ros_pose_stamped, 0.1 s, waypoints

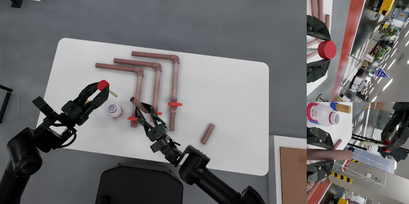R 501 35 164, 74 67 -5, 65 -70 30, 25. L 533 168 296, 83 -53 -17, -41 -79 46, 42. Camera 358 -42 964, 20 3 -98, 14 -99 0
right_pose: {position: {x: 0.5014, y: 0.0354, z: 0.1640}, orientation: {x: -0.629, y: -0.358, z: -0.674, w: 0.146}}
right_gripper: {position: 0.0254}
left_pose: {position: {x: 0.5329, y: 0.1681, z: 0.2965}, orientation: {x: 0.763, y: -0.030, z: 0.559, w: 0.324}}
left_gripper: {position: 0.0424}

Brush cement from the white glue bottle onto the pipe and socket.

right_pose: {position: {x: 0.4871, y: -0.0082, z: 0.1498}, orientation: {x: -0.677, y: -0.364, z: -0.620, w: 0.159}}
right_gripper: {position: 0.0000}
left_pose: {position: {x: 0.5218, y: 0.1578, z: 0.2854}, orientation: {x: 0.745, y: -0.142, z: 0.576, w: 0.305}}
left_gripper: {position: 0.0000}
